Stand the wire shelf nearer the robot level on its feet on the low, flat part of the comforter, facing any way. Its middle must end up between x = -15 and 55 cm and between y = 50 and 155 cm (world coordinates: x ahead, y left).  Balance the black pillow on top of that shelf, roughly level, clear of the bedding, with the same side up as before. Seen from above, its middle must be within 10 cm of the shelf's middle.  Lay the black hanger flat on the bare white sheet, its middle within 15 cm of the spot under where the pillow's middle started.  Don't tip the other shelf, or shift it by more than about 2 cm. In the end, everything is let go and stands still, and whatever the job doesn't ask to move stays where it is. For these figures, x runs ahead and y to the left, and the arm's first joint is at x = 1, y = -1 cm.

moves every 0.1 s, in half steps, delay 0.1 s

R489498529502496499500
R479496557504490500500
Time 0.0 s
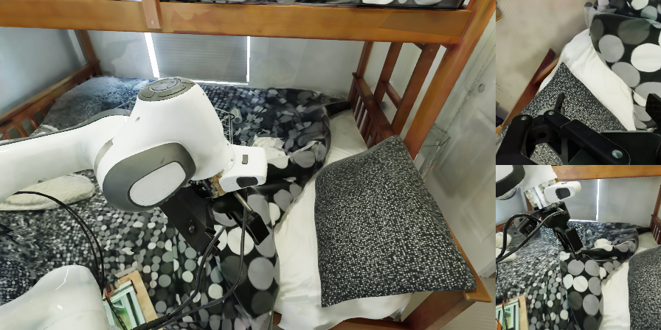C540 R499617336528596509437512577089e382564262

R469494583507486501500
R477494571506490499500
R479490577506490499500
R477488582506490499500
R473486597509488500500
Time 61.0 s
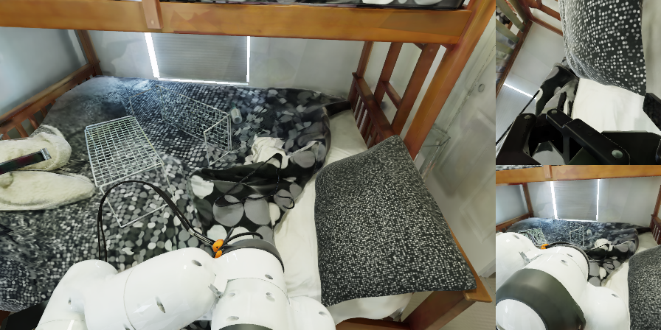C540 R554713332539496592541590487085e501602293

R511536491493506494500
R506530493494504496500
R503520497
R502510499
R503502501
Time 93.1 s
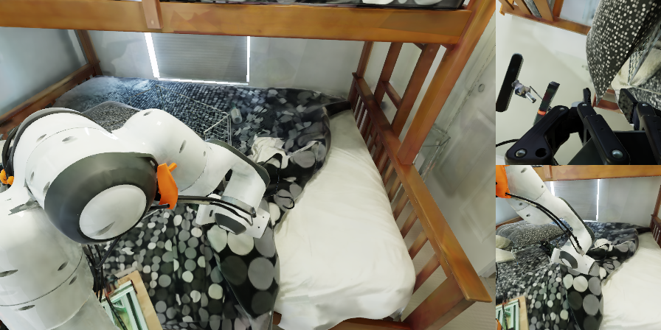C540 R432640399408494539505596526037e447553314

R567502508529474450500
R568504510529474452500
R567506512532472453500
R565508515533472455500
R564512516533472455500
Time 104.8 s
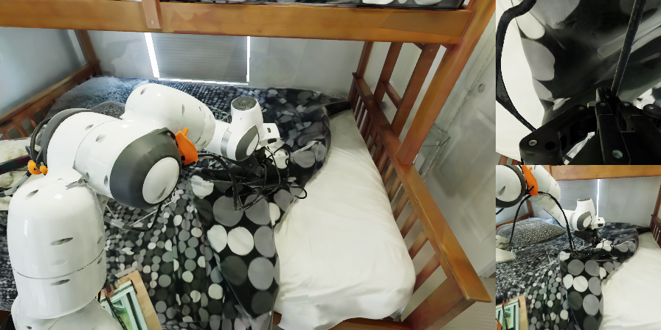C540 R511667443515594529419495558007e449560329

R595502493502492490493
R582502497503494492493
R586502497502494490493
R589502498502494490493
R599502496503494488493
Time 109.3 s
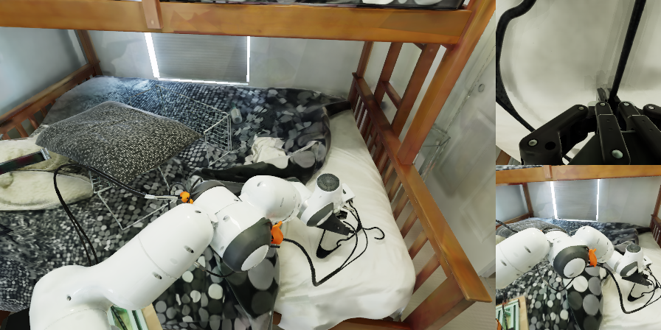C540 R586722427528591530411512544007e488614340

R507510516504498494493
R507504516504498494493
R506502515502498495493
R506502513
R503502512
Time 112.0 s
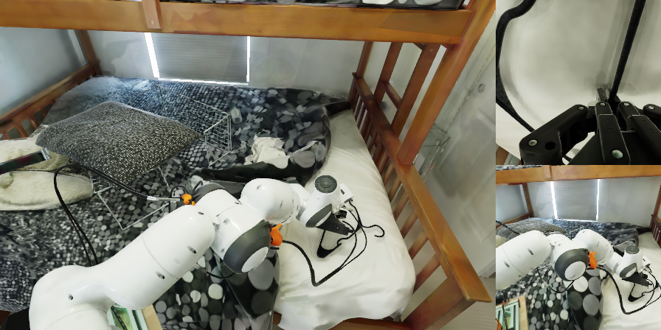C540 R588723429530590532411515543012e488618341

R494504501501502502514
R490506502502500504505
R488506503
R488506503
R490506502
R490506502
R490506502
R490506502
R490506502
R487460501
R484414498
R471374484502500504508
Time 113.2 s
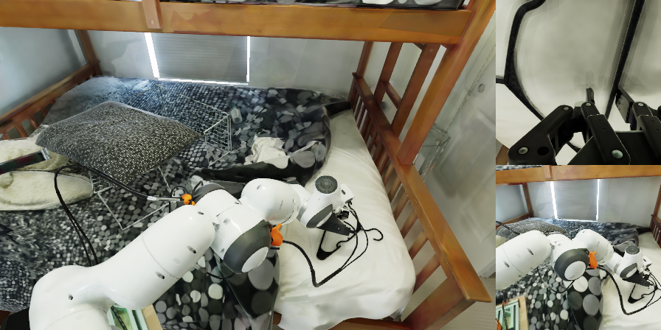C540 R588723429531590532411515543031e487616340

R461338471501500502508
R463364470500500504514
R453362457500502504507
R444364448498502505506
R438354442500502504507
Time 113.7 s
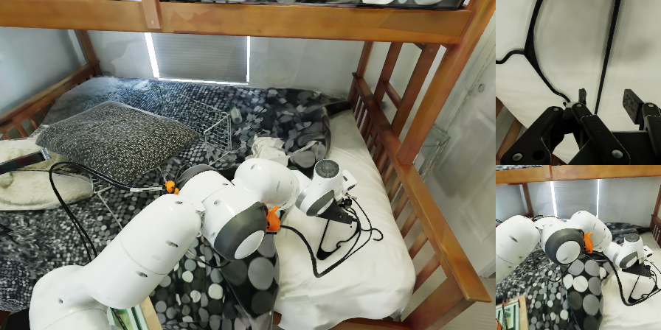C540 R585703427532589532411516543047e484599337

R434340439500500504507
R445374450500500504506
R455414463
R468452477
R479474487
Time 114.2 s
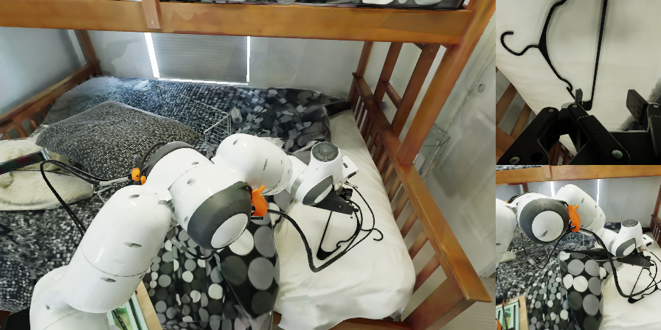C540 R578684419532590531411516543054e477581331

R489480494
R496478500
R500478500
R501484502
R501492502
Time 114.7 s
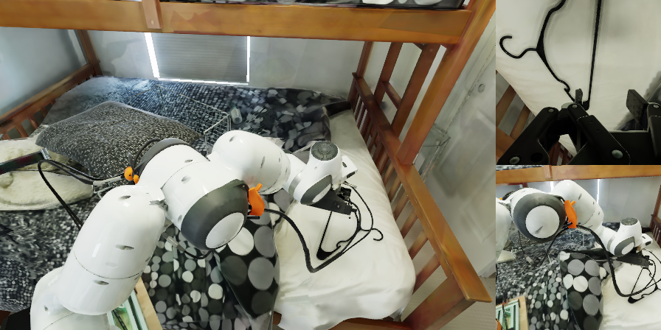C540 R576682418530590532411514544054e475578329

hold
R501504502
R503504501
R503504501
R503502503
R503502503
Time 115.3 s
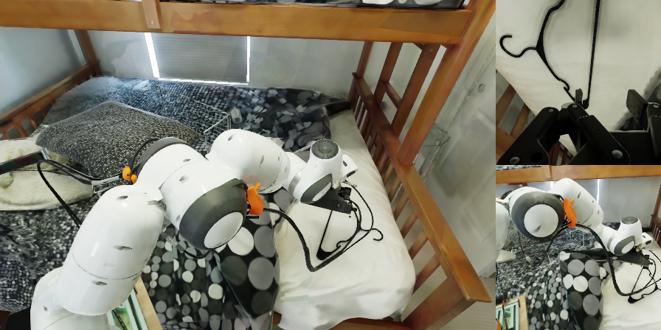C540 R576681418530590532411514544054e475577329

R503502503
R503502503
R503502503
R503502503
R503502503
R503502503
R503502503
R503502503
R503502503
R503500503
R503500503
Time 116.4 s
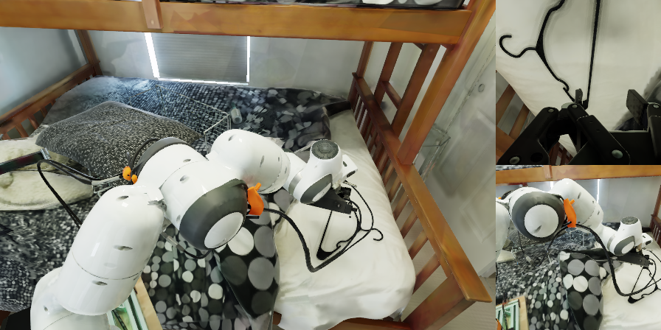C540 R576681418530590532411514543054e475577329

R503498503
R503498503
R503500503
hold
hold
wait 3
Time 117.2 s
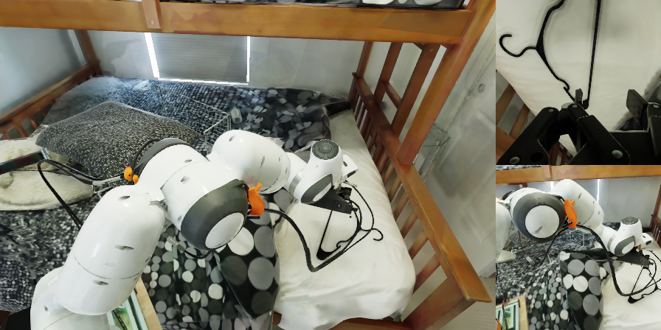C540 R576682418530590532411514544054e475578329

hold
hold
hold
hold
hold
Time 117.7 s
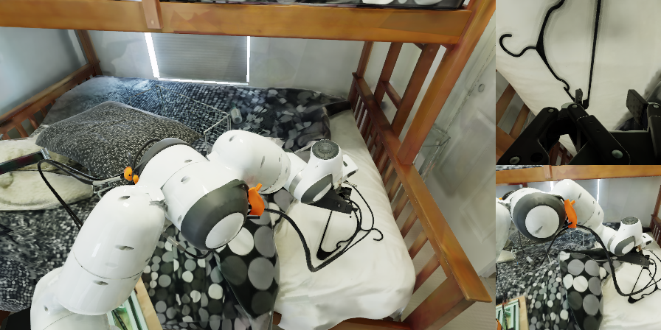C540 R576682418530590532411514544054e475578329

done
